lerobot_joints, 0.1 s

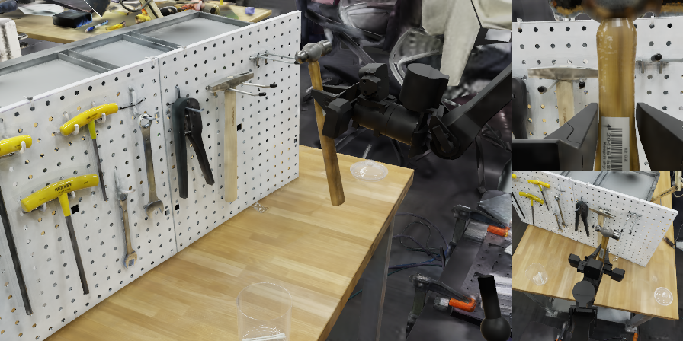R joints 13 94 40 63 15 -1, 461 58 328, 99 -4 14, -4 -100 -2, 19. Camera 13 972 731, 47 -73 -49, -84 -54 0
{"j1.pos": 12.8, "j2.pos": 94.3, "j3.pos": 39.7, "j4.pos": 62.7, "j5.pos": 15.1, "j6.pos": -1.0, "grip.pos": 22}

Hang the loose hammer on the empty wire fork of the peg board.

{"j1.pos": 11.9, "j2.pos": 97.1, "j3.pos": 39.7, "j4.pos": 68.4, "j5.pos": 15.8, "j6.pos": -1.9, "grip.pos": 0}
